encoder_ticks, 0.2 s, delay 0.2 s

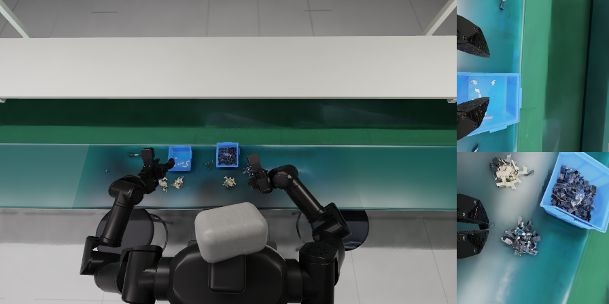R joints -30 -30 39 -100 -89 69 -54, 437 -106 59, 35 14 -93, 37 -93 0, 7. L joints -1 44 -1 -110 70 51 29, 517 336 130, 71 -5 -70, 0 -100 7, 60. Camera 33 -15 1297, 41 2 -91, 1 -100 -2
1709,1710,2491,913,1036,2830,1432,7,2033,2552,2034,791,2839,2631,2373,60

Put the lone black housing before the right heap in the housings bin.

1710,1710,2488,907,1028,2833,1423,0,2043,2557,2049,778,2853,2639,2382,60
